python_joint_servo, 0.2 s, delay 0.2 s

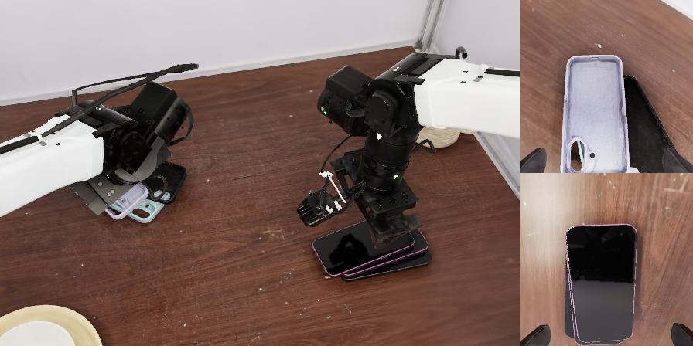R joints 30 98 73 -64 -3 -68, 264 -242 91, 0 4 -100, 99 13 0, 93. L joints -45 132 111 -50 -38 -74, 439 110 89, 61 25 -75, 53 -83 15, 93. Camera -124 2 705, 63 -14 -76, -22 -98 0
right.servo_j([0.516, 1.707, 1.273, -1.119, -0.048, -1.185])
right.gripper.move(0.093)
left.servo_j([-0.784, 2.311, 1.944, -0.871, -0.655, -1.288])
left.gripper.move(0.093)

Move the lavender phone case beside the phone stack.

right.servo_j([0.528, 1.713, 1.298, -1.165, -0.010, -1.213])
left.servo_j([-0.787, 2.318, 1.966, -0.919, -0.686, -1.312])
